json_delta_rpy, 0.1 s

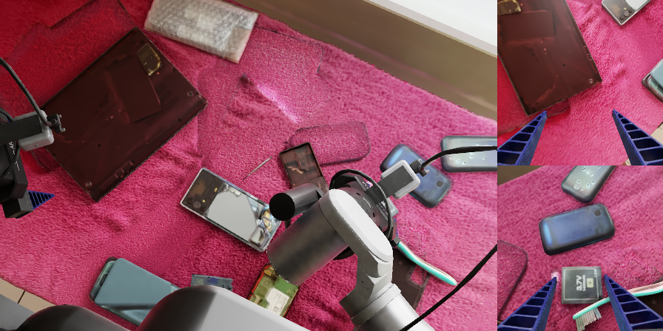R 407 -111 12, 51 -28 -81, -48 -88 0, 66. L 215 368 111, 30 -30 -90, -70 -71 0, 89. Camera 136 -9 1121, 21 10 -97, 44 -90 0

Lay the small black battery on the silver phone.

{"right": {"rotation": {"roll": -0.1, "pitch": 0.4, "yaw": 0.1}, "grip": 0.36}}
